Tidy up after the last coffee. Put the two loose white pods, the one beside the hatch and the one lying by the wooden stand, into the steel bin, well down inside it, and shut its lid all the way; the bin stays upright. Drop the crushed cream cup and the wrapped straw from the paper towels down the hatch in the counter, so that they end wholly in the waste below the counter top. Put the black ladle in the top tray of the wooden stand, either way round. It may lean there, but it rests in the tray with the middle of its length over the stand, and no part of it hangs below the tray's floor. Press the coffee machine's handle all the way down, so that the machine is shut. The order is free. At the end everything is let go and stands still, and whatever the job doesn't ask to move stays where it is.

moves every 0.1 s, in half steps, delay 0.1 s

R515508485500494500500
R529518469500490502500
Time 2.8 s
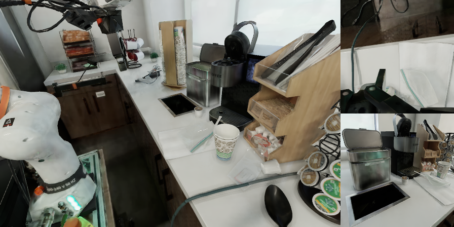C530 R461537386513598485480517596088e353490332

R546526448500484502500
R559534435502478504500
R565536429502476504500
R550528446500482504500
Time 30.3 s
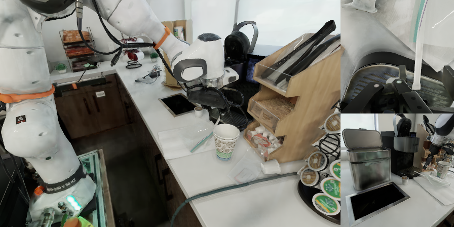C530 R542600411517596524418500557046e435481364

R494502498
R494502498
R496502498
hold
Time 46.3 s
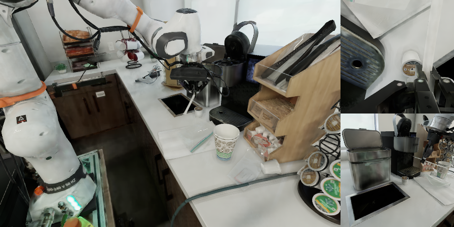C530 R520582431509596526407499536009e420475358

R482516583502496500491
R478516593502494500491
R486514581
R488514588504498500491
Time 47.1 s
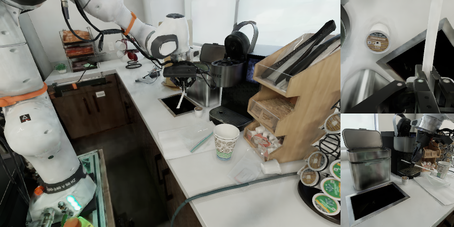C530 R510584451508595529403500525009e421476363

R492524598508498500491
R489528608508496500491
R494524592506498500491
R496530594508498500491
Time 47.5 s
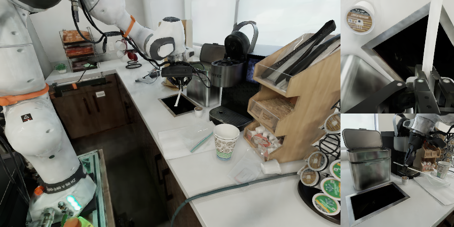C530 R506587461507595531402500521009e423477367

R498534598510498500491
R495540608512496501491
R498536592510496500491
R502544594512494501491
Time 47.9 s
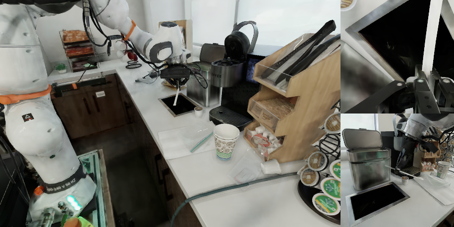C530 R503590472507593535402500518009e426480372

R506550596514494501491
R507556604516494501491
R508550588514496501491
R510552589514496501491
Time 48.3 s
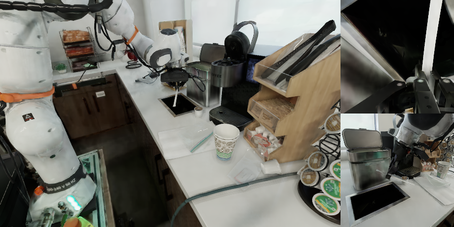C530 R501595483506591540401500514009e430484377

R512550585514496499491
R512548583514496499491
R513546577514496501491
R513542567512498501491
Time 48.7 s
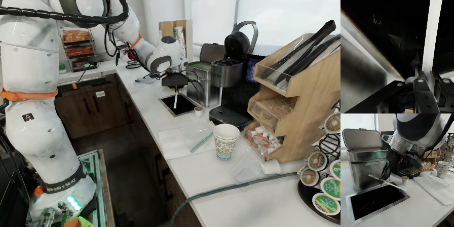C530 R501601491506589545401501511009e435488383

R516530553510498502491
R516526547508500502491
R514522545508500502491
R512522543508500500491
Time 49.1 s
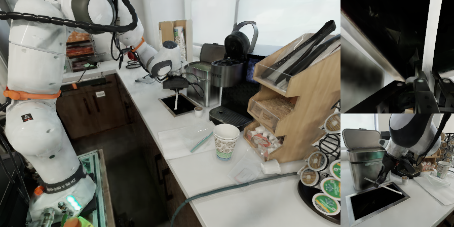C530 R501605496505588548400500510009e438491385

R510522543508500500491
R508524540508500500491
R508524540508500502491
R508524538508500502491
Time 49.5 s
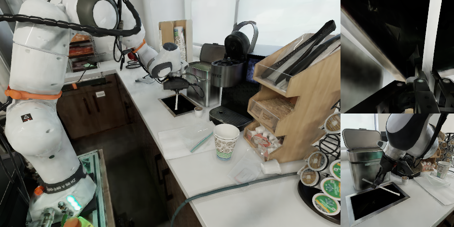C530 R501606499505587550400501509009e440493387

R510520535506500502491
R511516529
R511514527
R511512525
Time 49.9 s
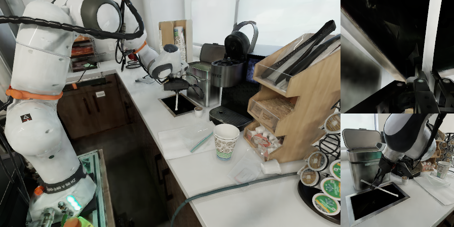C530 R501608501505586551400501508009e441495388

R509512522
R509512522
R507512520
R505510514
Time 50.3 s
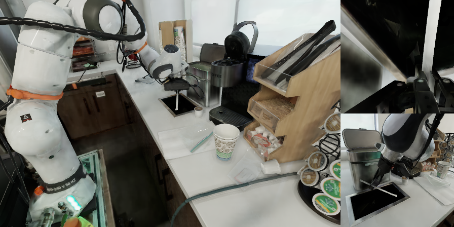C530 R502608502504586552400500508009e442496388

R504506508
hold
hold
R498494498
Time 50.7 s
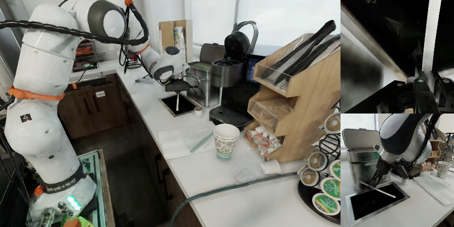C530 R502610504504585552400499509009e443497389

R498496496
R498496496
R498498496
R496498496
R496498496
R496498496
R498498496
R498498496
R498498496
R498498496
R498498496
R496498496
R496498496
R496500496
R498500496
hold
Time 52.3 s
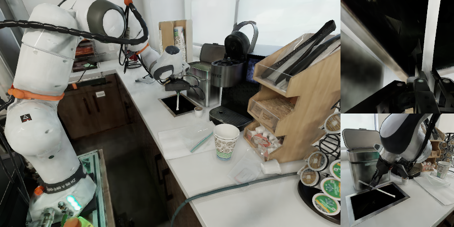C530 R502609504504585553400500508009e443497389

hold
hold
hold
R500500500500500500536
R500500500500500500536
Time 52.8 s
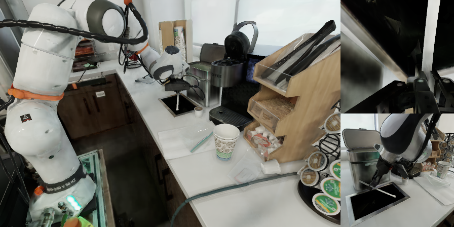C530 R502609504504585552400500508009e443497389

R500500500500500500535
R500500500500500500525
R500500500500500500516
R500500500500500500506
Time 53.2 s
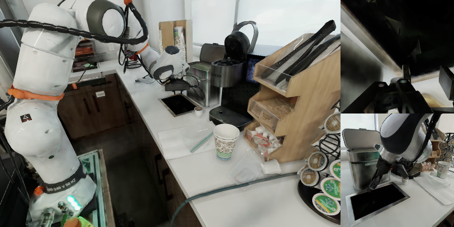C530 R502609504504585552400500508042e443497389

hold
hold
hold
hold
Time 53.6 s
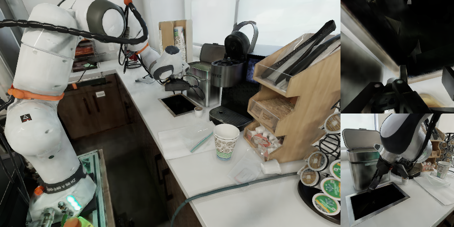C530 R502609503504585552400500508045e442496389

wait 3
R503494478496504500500
R506486456492508500500
R507476430486512501500
R506468412482516501500
R504464404478516501500
R497470426484514501500
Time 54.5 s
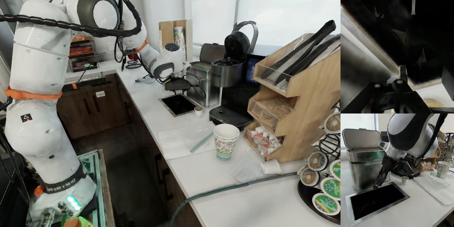C530 R505606495506588548401500513045e439493386

R495470426484514501505
R498472420482514501505
R500472410478516501505
R499476428482514501500
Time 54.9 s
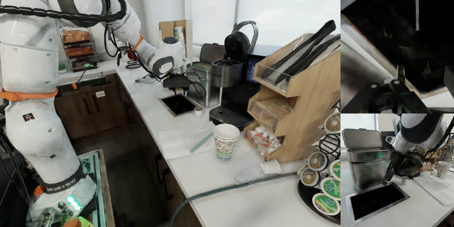C530 R505602483509591540402501519050e434487381

R503474426484514501500
R505472424482514501500
R510472414480516499500
R509476432484514499500
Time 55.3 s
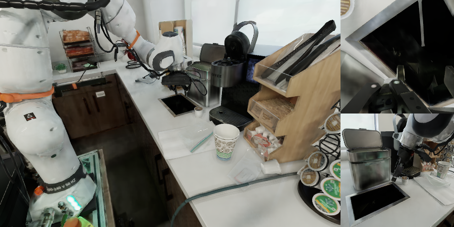C530 R507598471510594532403502525050e430483376

R511474430484514499500
R515474427482514499500
R522472419480516499500
R519478437484514499500
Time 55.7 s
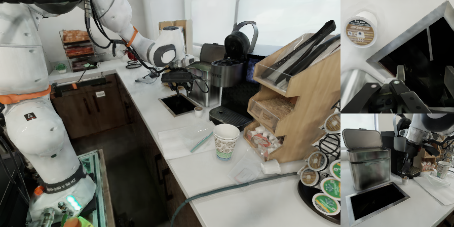C530 R509595460512597523405504531050e427480371

R523478435484514499500
R527478431484516499500
R536476422480516499500
R531480437484514499500
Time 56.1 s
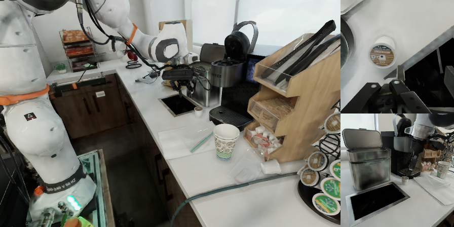C530 R513592449512598515407506536050e425478368

R537478438484514497500
R543478436484514497500
R551478428480516497500
R546480446484514497500
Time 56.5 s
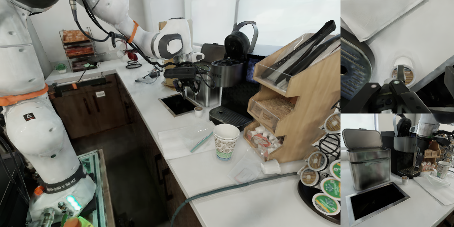C530 R517590438512599506409509541050e424477365

R551478444484514497500
R555478442482514499500
R561476433480516499500
R554478448484514497500
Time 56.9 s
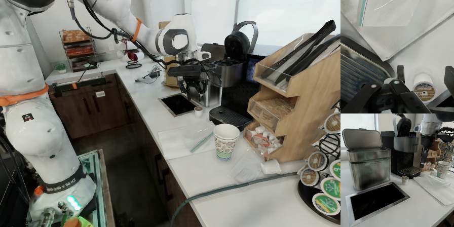C530 R522588427512599498412511546050e425477364

R556480447482514497500
R559482443480514497500
R565482435478516497500
R560488453482514497500
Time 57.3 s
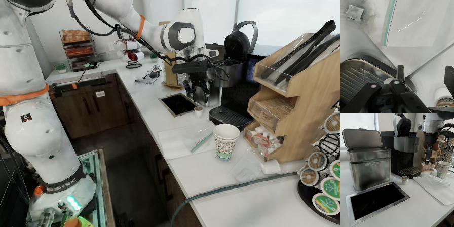C530 R527584416511599490415514550050e426477363

R564490451482514497500
R569490445480514497500
R575488435478516497500
R566490451482514497500
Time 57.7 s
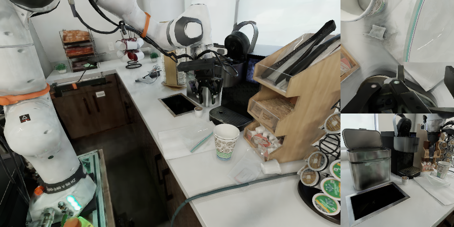C530 R533582406510598483417518554050e428478362

R566504451482514497500
R566520447480514497500
R571530439478516497500
R560554455482512495500
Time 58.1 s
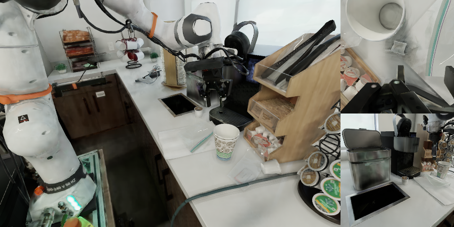C530 R539582396508597476421521557050e431479363

R549566474486508495500
R540570494490506496500
R536566504492504494500
R534556506494502494500
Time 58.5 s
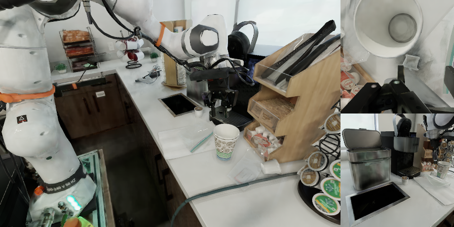C530 R541590391505595470423523559050e436482366

R532536505494502492500
R530530505496502492500
R528526505496502492500
R528528505496500492500
